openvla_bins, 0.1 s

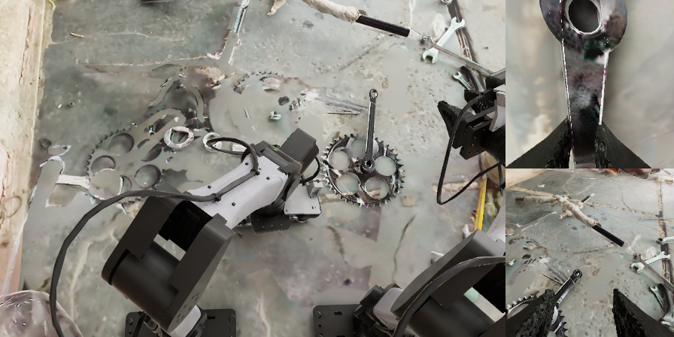R 340 -110 735, -39 -65 65, 91 -40 14, 50. L 26 95 871, -2 38 92, 14 92 -38, 19. Camera 865, -2 -35 -94

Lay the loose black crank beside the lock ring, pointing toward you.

128 128 128 128 128 128 137 126 122 118 129 125 120 0
